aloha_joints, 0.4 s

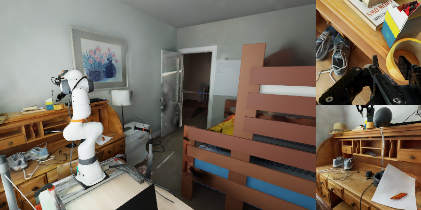R joints -14 5 2 -95 41 115 100, 681 -11 694, 41 53 -74, 80 -60 2, 38. Camera -1081 362 971, 68 -70 -21, -72 -70 0
[-0.250, 0.087, 0.033, -1.650, 0.724, 2.003, 1.750, 0.43]

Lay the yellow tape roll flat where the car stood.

[-0.243, 0.249, 0.028, -1.445, 0.700, 1.947, 1.789, 0.43]
